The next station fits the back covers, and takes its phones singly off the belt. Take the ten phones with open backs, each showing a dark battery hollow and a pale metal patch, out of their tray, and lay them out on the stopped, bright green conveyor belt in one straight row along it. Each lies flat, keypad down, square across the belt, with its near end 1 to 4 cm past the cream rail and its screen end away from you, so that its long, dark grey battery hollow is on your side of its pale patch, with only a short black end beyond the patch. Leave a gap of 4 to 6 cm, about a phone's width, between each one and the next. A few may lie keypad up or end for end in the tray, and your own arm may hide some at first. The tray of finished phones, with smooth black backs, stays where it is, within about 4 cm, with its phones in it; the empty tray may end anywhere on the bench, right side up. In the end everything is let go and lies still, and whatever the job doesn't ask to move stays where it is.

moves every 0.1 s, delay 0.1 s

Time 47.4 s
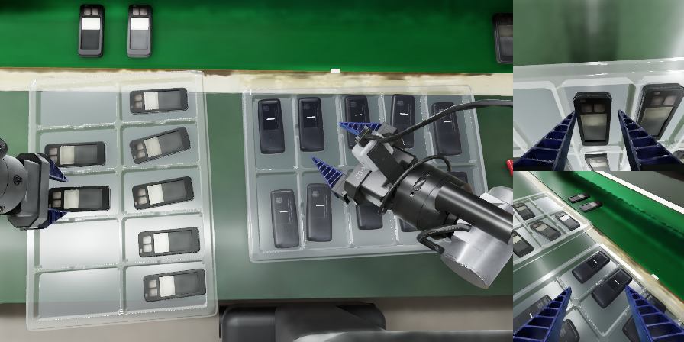C579 R540685296436552557562491578073e634645213 L425713274516599501496499600057e431602227

L499501498
L499501498
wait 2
L499500499500500500481
L499500499500500500481
L500500500500500500488
L500500500500499500491
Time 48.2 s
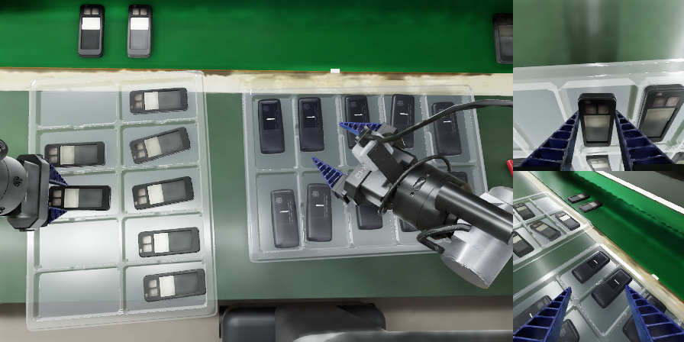C579 R540685296436552557562491578073e634645213 L425713273516599501496500600047e431602226

L500500500500499500492
L500500500500500500492
L499477501
L499454502
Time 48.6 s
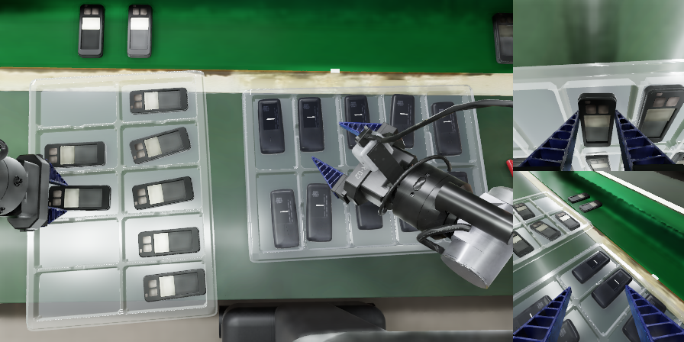C579 R540685296436552557562491578073e634645213 L425712273516599501496500600047e431601226

L499466504
L503491501
L502501499
hold
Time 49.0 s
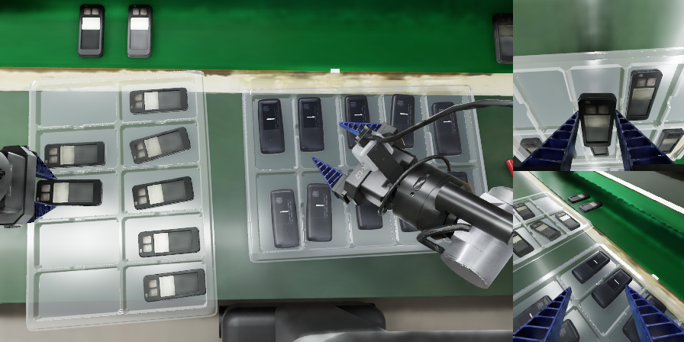C579 R540685296436552557562491578073e634645213 L425702274515599501496499600047e428592224

hold
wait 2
R497500500500499501500 L512494505501502502490
R495501500 L523487510502505504490
R495502501500498501500 L530486513502507503490
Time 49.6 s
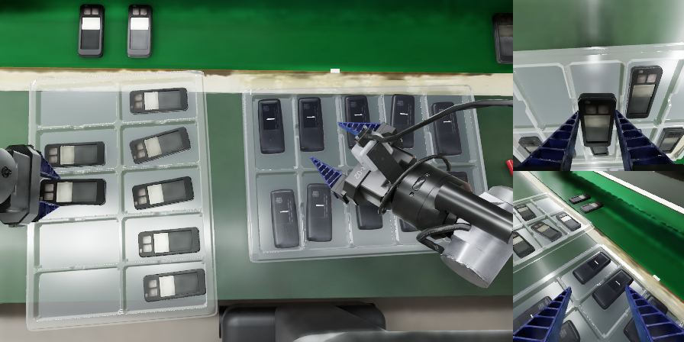C579 R540685296435551556561491578073e634645213 L427700275513599501497499600047e428591225

R494501501 L532491513502507503490
R495501501501498500500 L533493514502506504490
R493502500 L534493514502507503490
R493502501501498501500 L533494514502507503490
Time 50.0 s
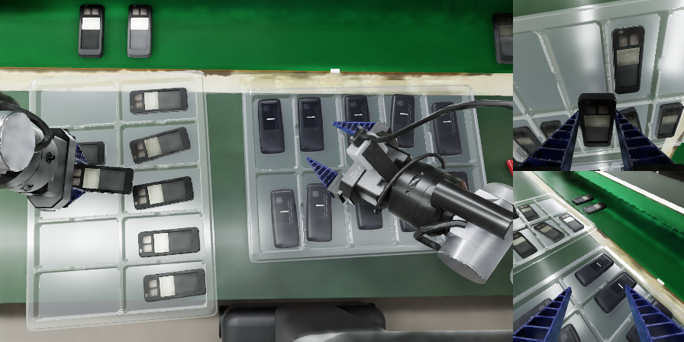C579 R537686296433550555559491580073e634645215 L441696282507600503507496600047e429588227

R493501501 L534496513502506503490
R495501501500498501500 L535496513502507503490
R494501501 L534496514502507503490
R495502502501498501500 L534496514502506503490
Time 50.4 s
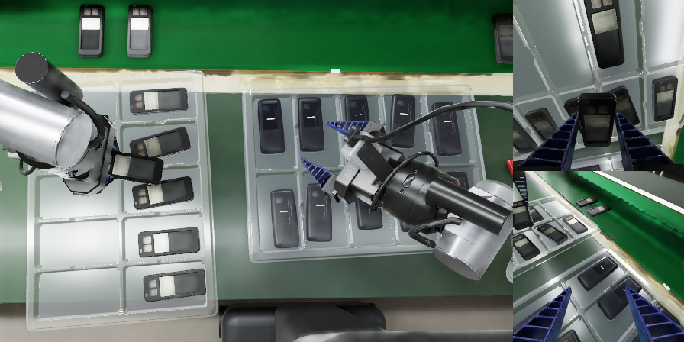C579 R535686296431549553557492581073e633645217 L453695287503600505514495599047e430590231

R493502500 L534496514502506503490
R494502500500498501500 L534497514502507504490
R493501501 L533497514502507504490e511520516
R495501502501498501500 L534497514502506503490e513521517
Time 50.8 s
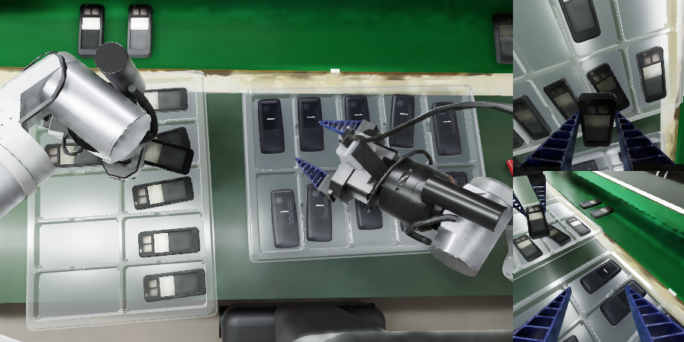C579 R533687297429548552555492583073e633645219 L466694293497600507523493597047e433596238

R494502501 L534496515502505503490
R495503501501498500500 L534496516502506503490
R493502501501498501500 L533497514502507503490
R493501501500498501500 L532497514502506504490
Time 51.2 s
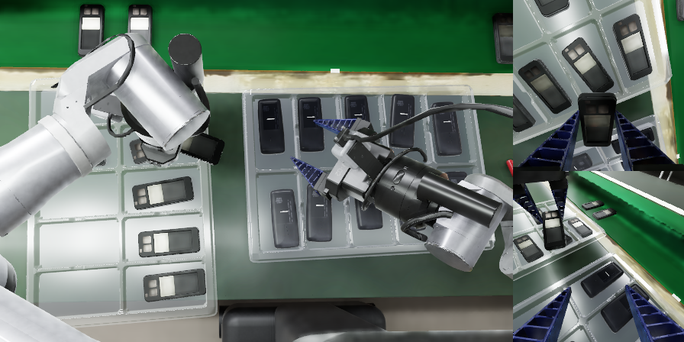C579 R530688297427546551553492584073e632645221 L479693299493599510531492595047e440603246

R494502501500498501500 L532497514502505504490
R494501502 L533497515502506503490
R495502501500498501500 L531498515502506504490
R494501501 L529498514503506504490
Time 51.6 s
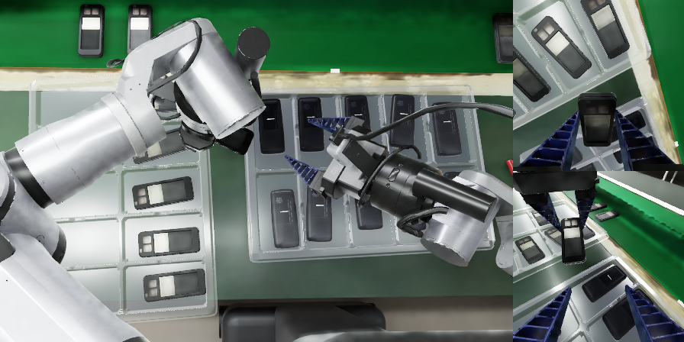C579 R528688298425545549551493585073e632644223 L493692304489599513539492592047e449608255

R496502502501498500500 L528498513502506504490e526512516
R495502502501498501500 L523499511502505504490e524510513
R496502502501498501500 L521498510502505503490
R491506506 L510499505501503502490
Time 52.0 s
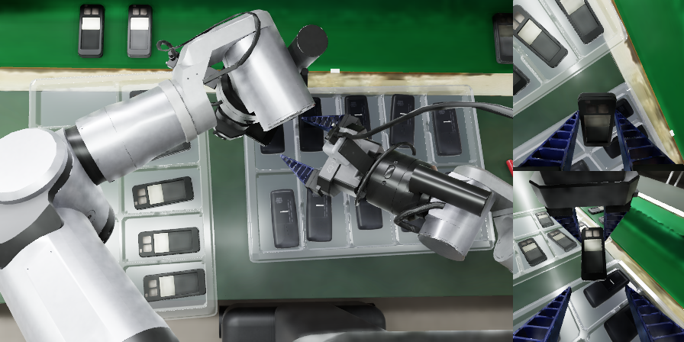C579 R526689298423543547549492587073e631644227 L504691310484597518548492587047e459612262

R486508509 L503500502
R484507509 L498500501
R489506506
R491505505
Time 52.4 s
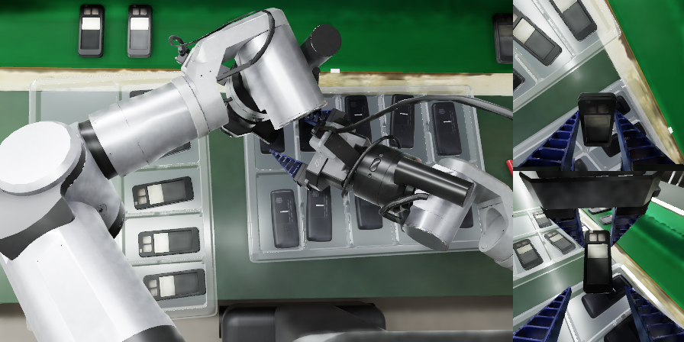C579 R521692301423544547548492587073e627645230 L505691310484597518549492587047e461612263

R492504504
R493503504
R494503503
R494503503
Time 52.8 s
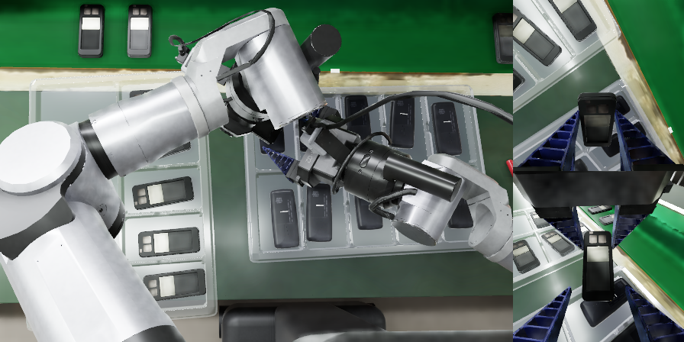C579 R519693303423544547548492587073e624645231 L505691310484597518549492587047e461612263

R493503503 Le499494502
R493502503 Le499494503
R496501502
R498500500
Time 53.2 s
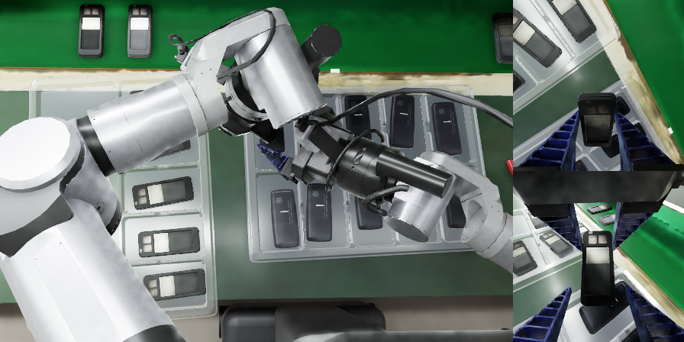C579 R517695304423544547548492587073e622645233 L505691311484597518549492587047e461611263

hold
hold
hold
hold
hold
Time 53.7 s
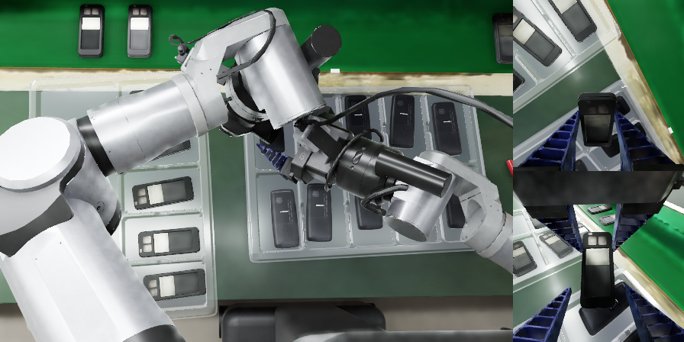C579 R516695304423544547548492587073e622645233 L505691310484597518549492587047e461611263

hold
hold
R500501500500500500463
R499501500500500500463
R499501501500500500477
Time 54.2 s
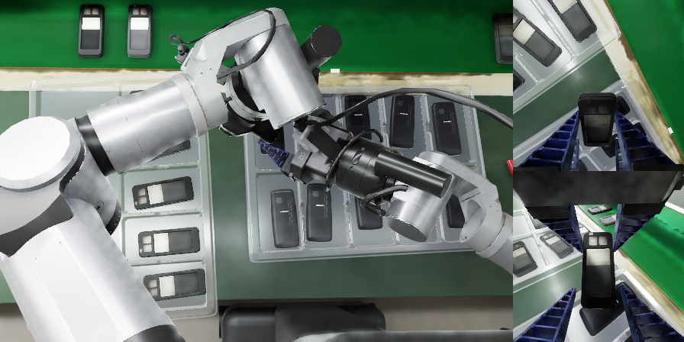C579 R516695304423544547548492587053e622645233 L505691310484597518549492587047e461611263

R500501500500500500491
R500501500500500500491
R500500500500500500491
L501500500500500500514
L501500500500500500511
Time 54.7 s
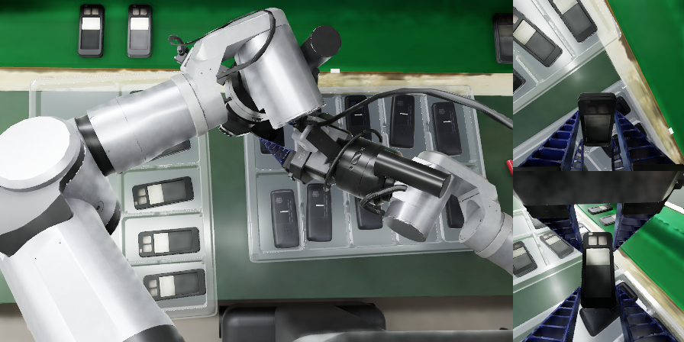C579 R516695304423543547548492587046e622646233 L505691310484597518549492587048e461611263

L500500500500500500507
hold
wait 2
R506503498 L494487502
R511505495 L487474505
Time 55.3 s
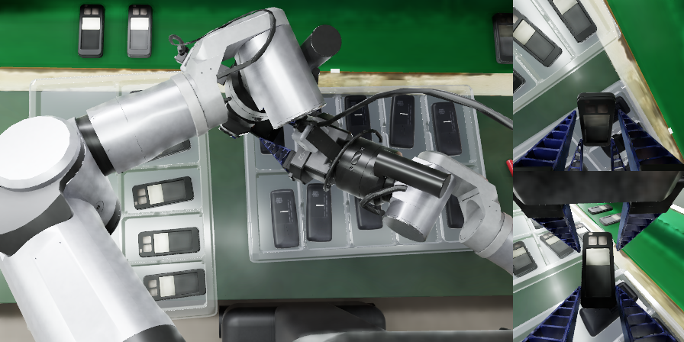C579 R517695304423543547548492587046e622645232 L504690310484597517549492587057e460610263

R510505495 L488476507
R517501502498503500490 L488490497501498501500
R527499509497507500490 L485499488500497501500
R534500514497509499490 L484503483499496502500
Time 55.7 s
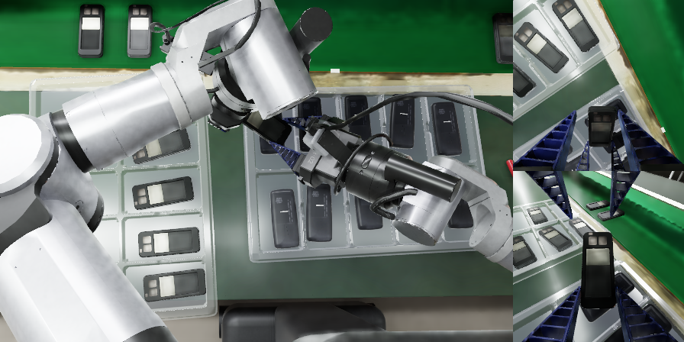C579 R524697305425545549552494585046e626645230 L499684310483597518546492588057e456606262

R533500513497509499490 L487504480499495502500
R534500514497509499490 L489505478500496501500
R533500513497509499490 L489507477500496502500
R533500514497509499490 L490508476499496502500e491497493
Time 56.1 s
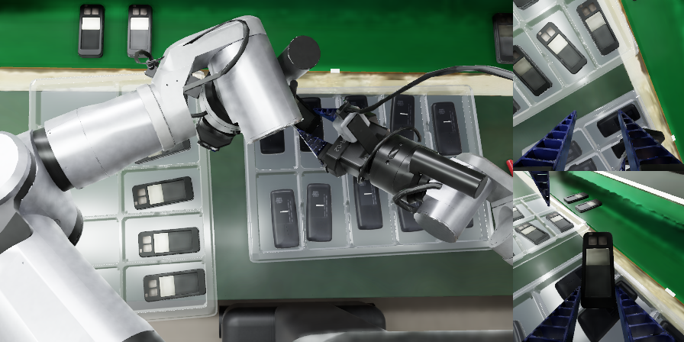C579 R536697309432548555561496579046e630645226 L495685303480597517541493591057e452606259

R533500514497509499490 L490507476499496502500e491496494
R534500514497509499490 L491506477499496502500
R533500514497509499490 L492507476499496501500
R533500514497509499490 L491508476499496501500
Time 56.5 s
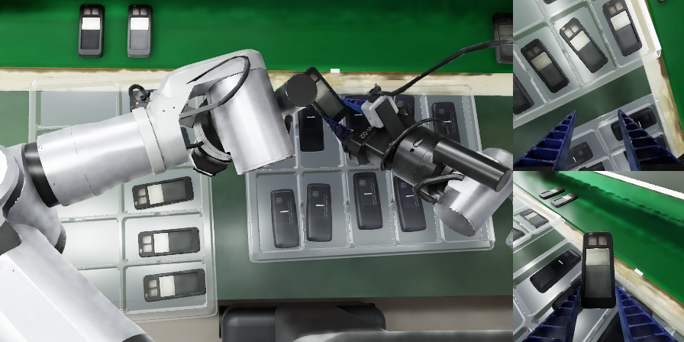C579 R550697316441552561572499570046e633644224 L492688292477596514534494594057e448606255

R533500514497508499490 L491508476499496502500
R534501515497508499490 L491508476499496502500
R534501515497509499490 L491509476499496502500
R533501515497509499490 L491509476499495502500e495498495
